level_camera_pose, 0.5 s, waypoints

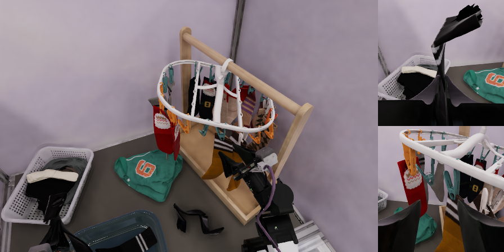R 117 602 439, -50 -34 80, 85 1 53, 50. L -375 676 242, -26 -30 92, 96 3 28, 4. Camera 1013, -1 74 67, 100 1 0
R529650360450466580585501553050 L406669311474470592596503528004

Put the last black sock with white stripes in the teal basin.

R529650360450466579585501553050 L403674310472475593595507530000
